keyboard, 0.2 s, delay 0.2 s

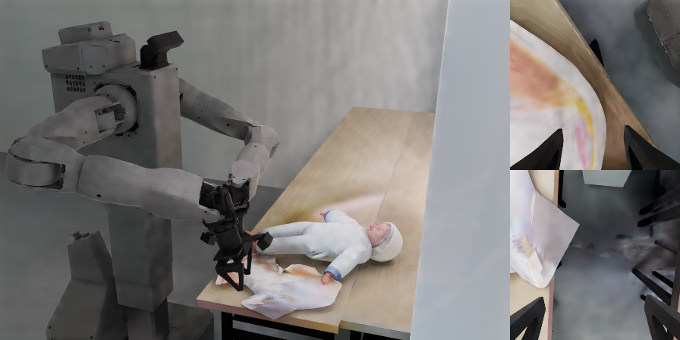R -31 740 1234, 31 95 -7, -24 0 -97, 79. L -70 849 1529, -6 100 -5, -59 1 81, 50. Base. Head 0 52. Camera 881, 0 34 94, 100 0 0

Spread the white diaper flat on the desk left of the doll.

R> x1 L> d1 f4 x1
